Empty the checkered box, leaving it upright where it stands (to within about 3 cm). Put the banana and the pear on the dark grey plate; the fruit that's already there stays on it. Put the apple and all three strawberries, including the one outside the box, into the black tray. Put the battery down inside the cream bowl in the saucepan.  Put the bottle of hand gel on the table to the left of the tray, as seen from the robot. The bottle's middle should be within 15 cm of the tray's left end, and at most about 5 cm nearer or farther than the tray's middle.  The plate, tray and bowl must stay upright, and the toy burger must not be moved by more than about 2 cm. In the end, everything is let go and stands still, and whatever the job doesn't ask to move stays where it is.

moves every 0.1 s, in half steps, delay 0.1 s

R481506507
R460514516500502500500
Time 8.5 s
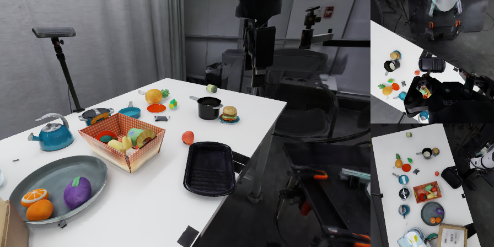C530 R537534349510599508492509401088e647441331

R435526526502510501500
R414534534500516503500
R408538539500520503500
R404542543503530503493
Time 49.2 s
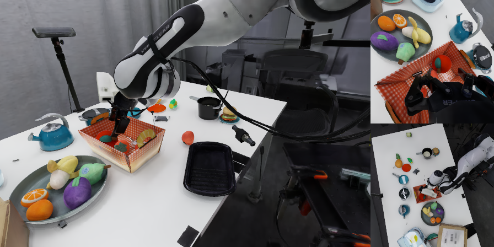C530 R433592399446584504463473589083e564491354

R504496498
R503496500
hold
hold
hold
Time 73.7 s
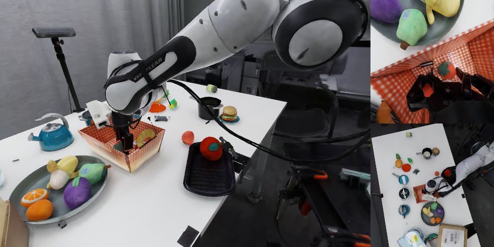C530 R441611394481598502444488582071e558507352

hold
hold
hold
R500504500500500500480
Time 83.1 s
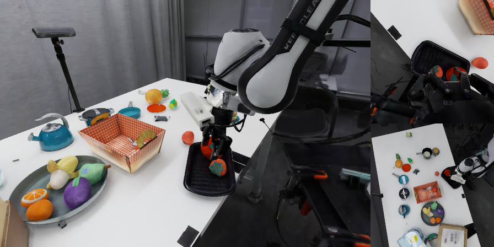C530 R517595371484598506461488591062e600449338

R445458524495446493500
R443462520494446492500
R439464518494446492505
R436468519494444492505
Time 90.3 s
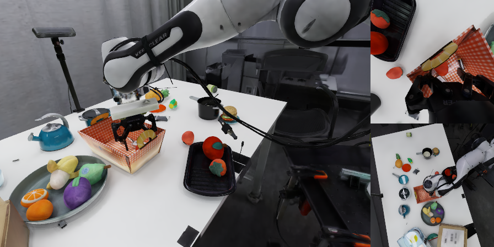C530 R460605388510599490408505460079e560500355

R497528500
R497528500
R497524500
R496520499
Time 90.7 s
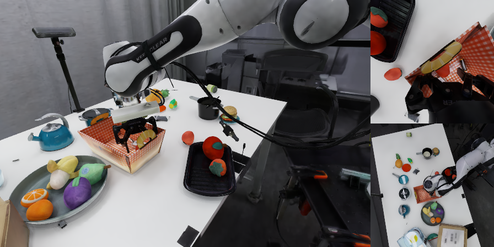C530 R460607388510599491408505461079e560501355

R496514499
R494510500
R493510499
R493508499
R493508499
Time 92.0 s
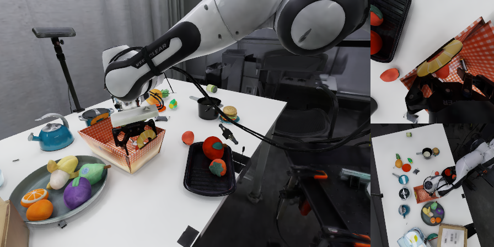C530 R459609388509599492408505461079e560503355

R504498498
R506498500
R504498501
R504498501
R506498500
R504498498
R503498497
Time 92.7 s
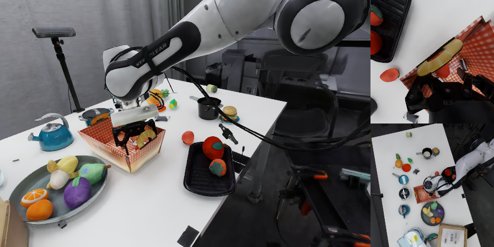C530 R459609388510599491408505461079e560503356

R503498497
R504498498
R503498500
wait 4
R500500500500498500473
R501504498500498500473
R501504498500498500460
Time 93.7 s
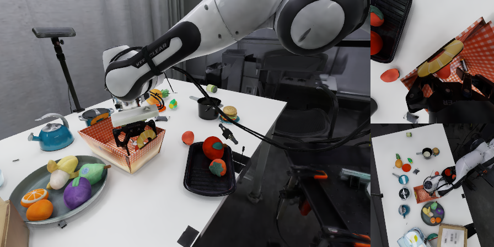C530 R460609388510599491408506461070e560503356

R501504498500500500460
R501504498500500500460
R501504498500500500460
R501504498500500500460
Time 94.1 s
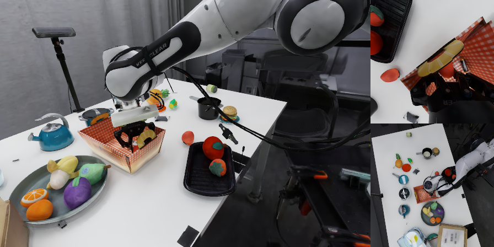C530 R460609388510599491408506461044e560503356

R501504498500500500460
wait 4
R500482500
R500460500
R497424500
R499392502
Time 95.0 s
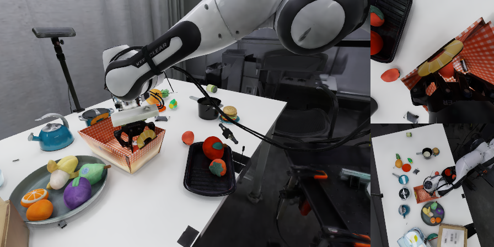C530 R459608388510599491408506461044e560502355

R502362501
R502344504
R503338505501498498490
R505338507500496500490
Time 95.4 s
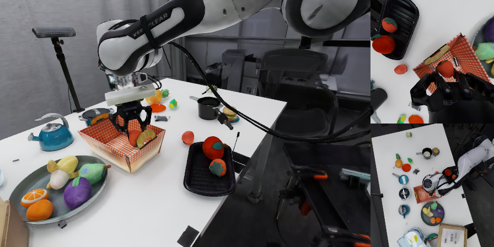C530 R459591387510599490408505460044e562495355

R528358495500488503490
R553378482500480506490
R579428468500474506490
R596468454500472506490
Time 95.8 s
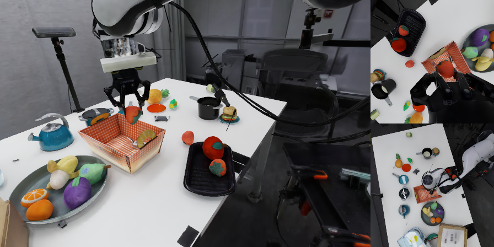C530 R461570387508599491410503456044e567484354

R603500446499472507490
R607522444501472508490
R607530447499472510490
R604532450501472511490
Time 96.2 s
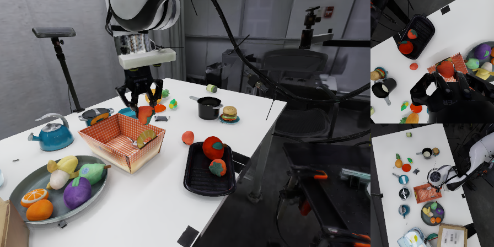C530 R472570380508599490417501445044e576470350

R602532453499472513490
R598532455501472514490
R593532457501472514490
R589534458501474514490
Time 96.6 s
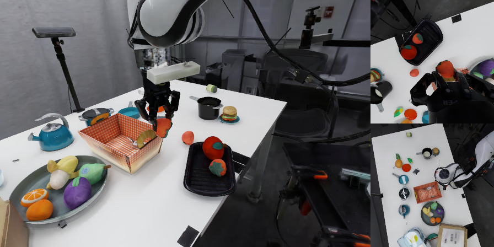C530 R485577373506599490425498434044e585460347

R585536460501474514490
R582538460501474514490
R558524473499482513490
R552528477499484513490
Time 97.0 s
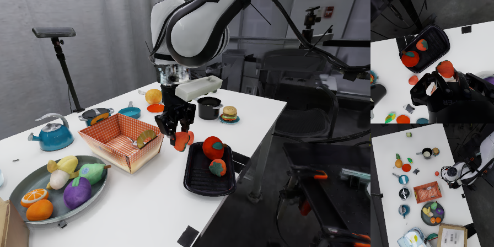C530 R498585367505599491434496425044e591455345

R549532477499484513490
R552544474498482514490
R546556474497486513490
R537560479498492511490
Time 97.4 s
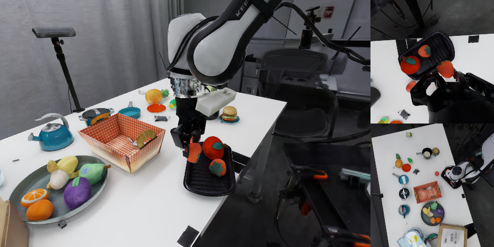C530 R506592363503600491442495419044e593454344

R525554487498496511490
R510540495499500510490
R497538500498502509490
R490534505498502509490
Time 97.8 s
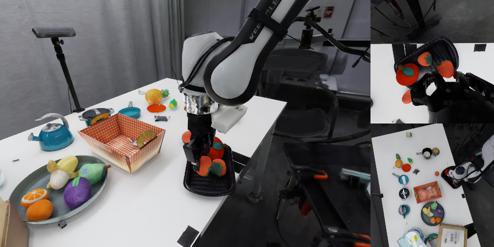C530 R512600359502600491445494417044e593454344

R488532505498502509490
R486528507499502507490
R486524507499502507490
R483520507499502507490
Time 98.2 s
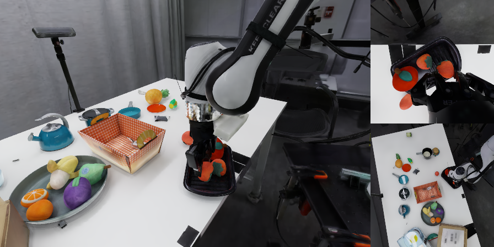C530 R513605359502600491445494416044e590456344

R483520507498504509490
R483520507498504509490
R485520508499504507490
R485516508499502507490
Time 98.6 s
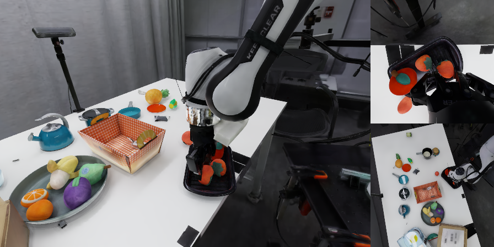C530 R514608358502600491445493417044e589457345

R484510510499502507490
R482504508499502507490
R481500510499502507490
R481500510499504507519
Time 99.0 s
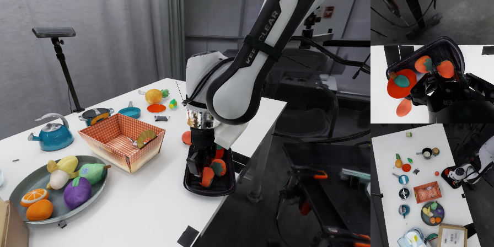C530 R514609358502600491446493416044e588458345

R481500510499504507519
R484500510499502507519
R489500506499502504510
R492502503
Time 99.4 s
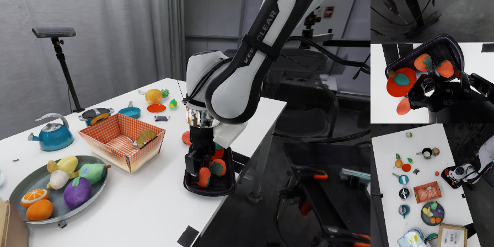C530 R512609359499600491445492417062e587458345

R494502500
R496502499
hold
hold
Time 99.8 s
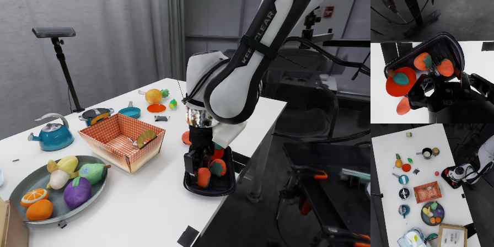C530 R512609359498600490444491417062e587458346

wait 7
R502474504
R502450507
R500416527
R502384547
R504392572
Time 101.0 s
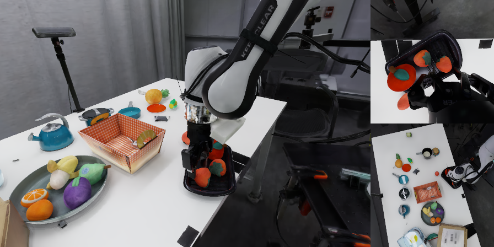C530 R509605361497599490444490418062e589457346

R505410589
R507436596502496494500
R511464570502496494500
R506484569501496493505
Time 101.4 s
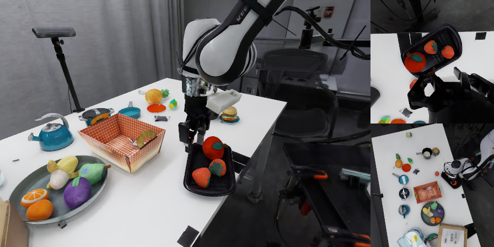C530 R507592373495599490444489418062e595453347

R502496574502496491505
R498502588502496491500
R498506572502496491500
R495512578502496491500
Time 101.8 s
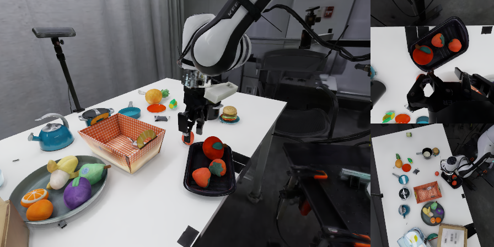C530 R506591383495599490444489418067e594454350

R494516583502496491500
R491518593501496493500
R495516575501496493500
R494516574501496493505
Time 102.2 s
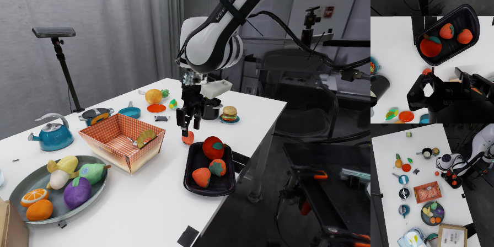C530 R505593394495599490444489418067e591457354

R495516567501496493505
R493512563501498493500
R495512557501498493500
R498510551501498493500
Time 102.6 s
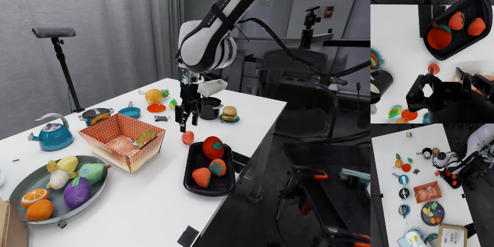C530 R503595404495599491444490418072e588461358

R501506535501496493500
R502506528501496493500
R503504524499498492500
R506504524499498492500
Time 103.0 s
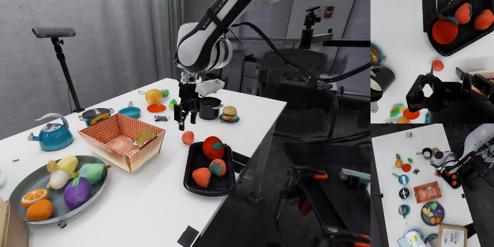C530 R502596409495599491444490418072e586464361

R507504525501498493500
R506506527501498493500
R507506525501498493500
R507504519501496493500
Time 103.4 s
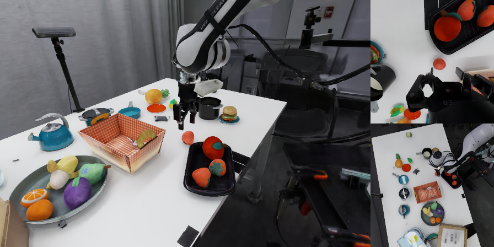C530 R501597411496599491444490418072e585465362

R508502515501496493500
R509500511501498493500
R512498508501498493500
R512498508499498492500
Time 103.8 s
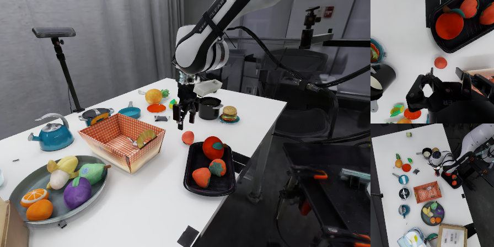C530 R501598413496599491444490418072e584466363

R510498506501498493500
R506498505
hold
hold
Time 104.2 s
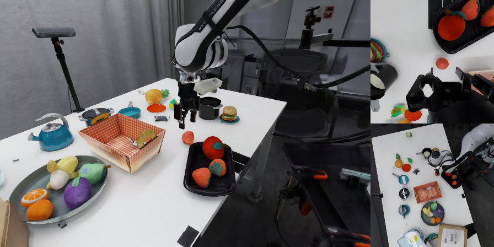C530 R502598414498600491445491417072e584467363

hold
hold
hold
hold
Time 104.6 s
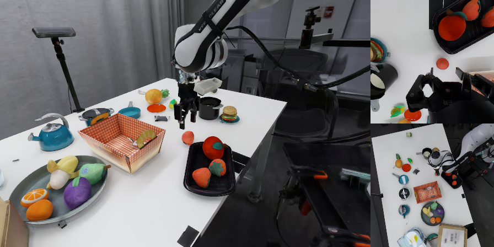C530 R502598414499600491445492417072e584467363

hold
hold
hold
hold
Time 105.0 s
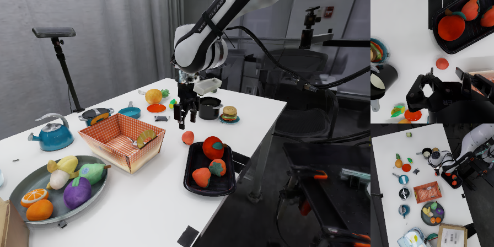C530 R502598414499600491445492417072e584467363

R504520498
R507540495
R505540497
R503546497
R497544497
R494542498502500507500
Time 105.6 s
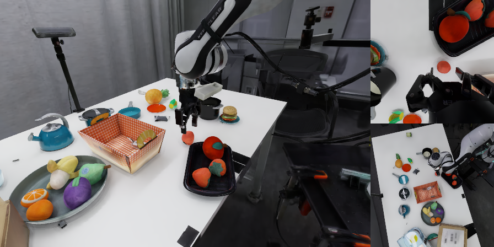C530 R504603413501600490444493417072e582469363

R493536496502500507500
R493532496500500506500
R491526495500500506500
R490524494499500507500
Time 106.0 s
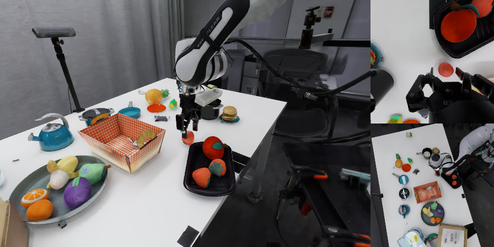C530 R504608413502600491444494417072e580471364

R487524494501500508500
R487524494501500508500
R488520495499500507500
R488514495499500507500
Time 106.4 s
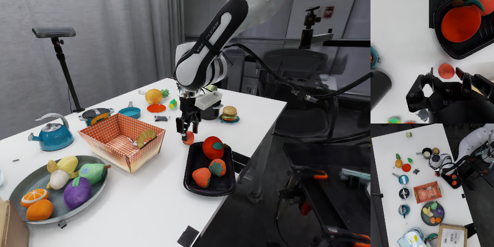C530 R504611413502600491444494417072e579472365

R487508497499500507500
R486504498499500507500
R486502498499500507500
R487504497499500507500
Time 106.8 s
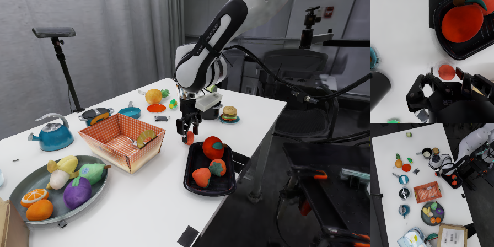C530 R504612413502600491444494417072e579473365

R490504496499500507500
R493504496
hold
hold
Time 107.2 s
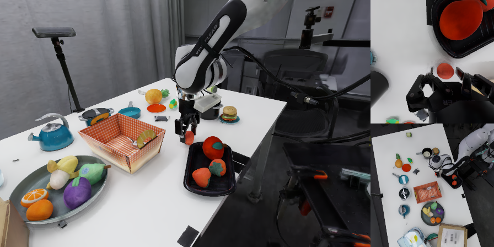C530 R502612412499600492444493417072e579473365

R504498501
R506498500
R504498498
R503498497
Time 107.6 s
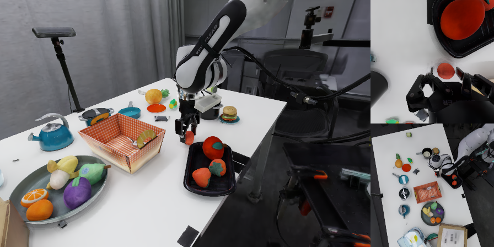C530 R503612413499600491445492417072e579473365

R501498496
R503496497
R501496498
R503496500
R501496498
R503496500
R503496500
R501496498
hold
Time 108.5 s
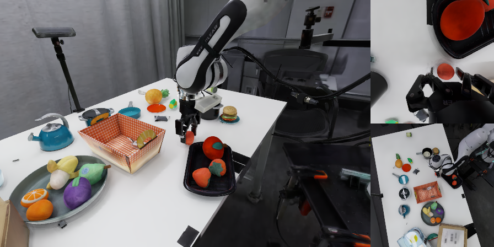C530 R503612412499600491445492417072e579473365

hold
hold
hold
hold
R500504500500500500479
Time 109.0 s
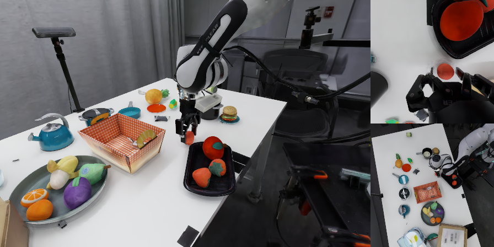C530 R503612412498600491445492417072e579473365

R500506500500500500479
R500506500500500500460
R499506502500500500460
R499506502500500500460
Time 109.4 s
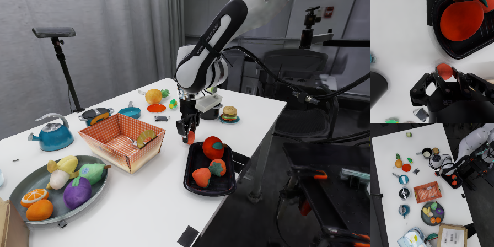C530 R503612412499600491445492417047e579473365

R499506502500500500460
R499506502500500500460
R499506502500500500460
R499506502
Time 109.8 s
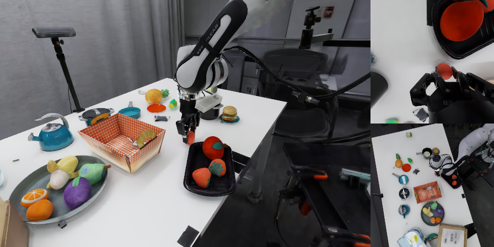C530 R503612412498600491445492417047e580472365

R499504502
R499504502
R499504502
R503484497
R505462494
R513432479501498498490
R520404465501496498490
R530396436504482495490
R538396411506468490490
R542420396510458485490
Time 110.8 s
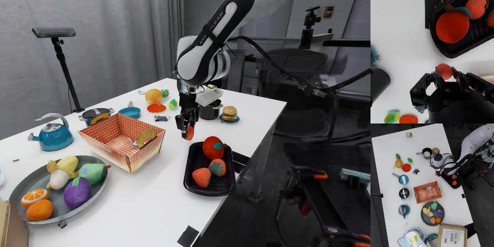C530 R502604408497600492448492415046e583467362

R545442391512454484490
R543462418509464487490
R543480423509464487490
R542492428512460486490
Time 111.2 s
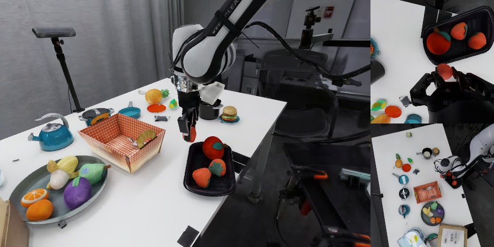C530 R505597393502600496465497406046e587460354

R536494444511466488490
R530510447511470491490
R525522459508476494490
R525530469508478497490
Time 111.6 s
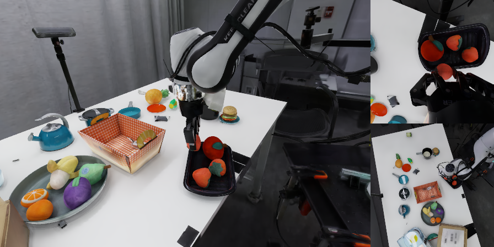C530 R508599383508600500480501402046e588459350

R520522483508484497490
R514524493507488498490
R508524499506492500490
R506524502506494500490
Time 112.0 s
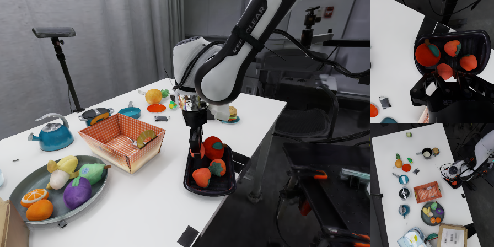C530 R511604379509600502487503401046e587459349

R505522504504496498490
R503518505504496498490
R502516504504496498490
R500516506506496500490
